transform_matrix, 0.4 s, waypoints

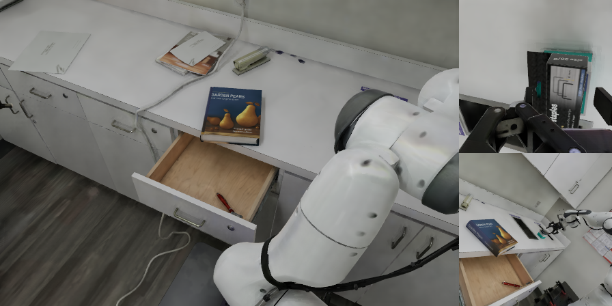R 662 -305 99, 34 19 -92, -94 8 -33, 69. Camera -200 2 860, 59 27 -76, 42 -91 1
matrix: -0.012 -0.939 0.344 0.662 -0.979 0.081 0.188 -0.305 -0.204 -0.334 -0.920 0.099; gripper: 0.069

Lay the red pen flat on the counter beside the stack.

matrix: -0.058 -0.954 0.296 0.608 -0.979 0.113 0.172 -0.247 -0.198 -0.279 -0.940 0.127; gripper: 0.068
